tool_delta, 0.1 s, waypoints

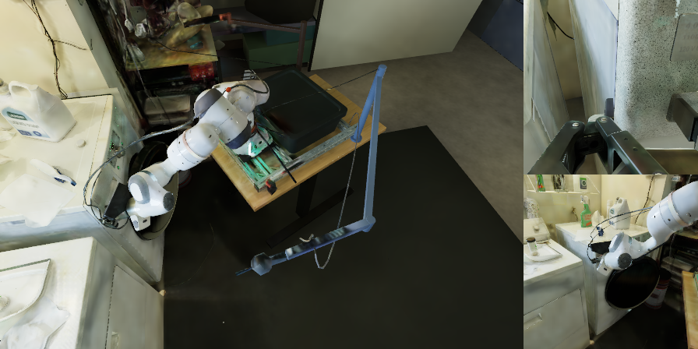R -655 1064 590, -91 41 8, 9 0 100, 60. Camera 965, 0 80 60, 100 0 0

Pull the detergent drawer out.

R500500500500500500460
